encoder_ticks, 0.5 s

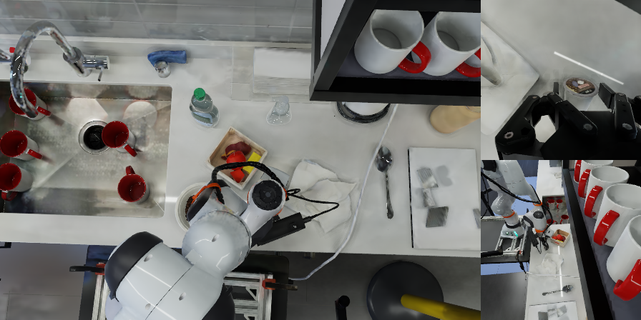R joints -12 2 -24 -166 2 168 -63, 279 -209 25, 1 -1 -100, -42 91 -1, 63. Camera 158 -155 1413, 18 2 -98, 8 -100 0
1915,2076,1772,164,2073,3964,1327,63

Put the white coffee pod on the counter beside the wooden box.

1856,1861,1782,163,1892,3758,1455,62
